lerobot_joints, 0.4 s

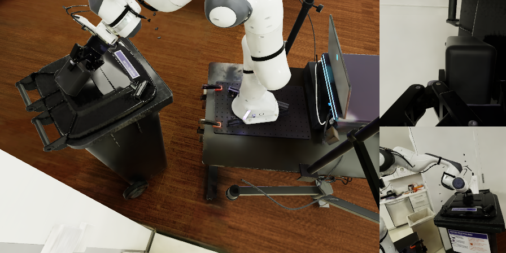R joints 21 18 -30 -115 98 128 147, 716 46 309, 64 64 -43, -31 -29 -90, 53. Camera 229 645 1049, 3 -46 -89, -100 -6 -1
{"j1.pos": 20.9, "j2.pos": 18.0, "j3.pos": -30.4, "j4.pos": -115.3, "j5.pos": 98.4, "j6.pos": 127.6, "j7.pos": 147.3, "grip.pos": 60}

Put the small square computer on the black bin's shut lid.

{"j1.pos": 20.3, "j2.pos": 19.1, "j3.pos": -30.0, "j4.pos": -115.7, "j5.pos": 100.2, "j6.pos": 126.4, "j7.pos": 144.8, "grip.pos": 15}
